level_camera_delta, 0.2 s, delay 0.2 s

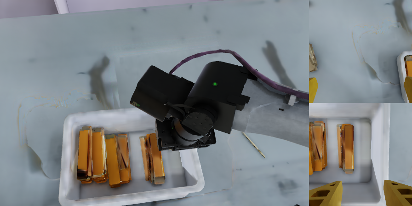R 56 519 300, -6 93 36, 99 1 14, 41. L -357 398 381, 0 88 47, 100 0 0, 93. Camera 703, 1 80 60, 100 -1 0

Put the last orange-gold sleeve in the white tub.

R502501499499501499501 L500500500
